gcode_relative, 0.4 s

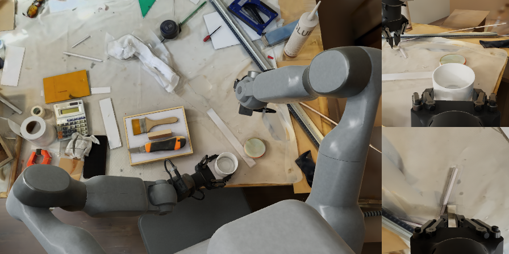R 520 -337 14, 39 -25 -89, 54 84 -1, 16. L 275 -152 22, 14 -86 -48, -99 -16 0, 71. Camera 127 41 1193, 26 -11 -96, -38 -93 0

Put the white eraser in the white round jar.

T1 G91 G1 X0.3 Y1.9 Z17.1 A0.2 B-0.1 C0.1 S0.0
T2 G91 G1 X0.0 Y0.0 Z0.0 A0.0 B0.0 C0.0 S30.9
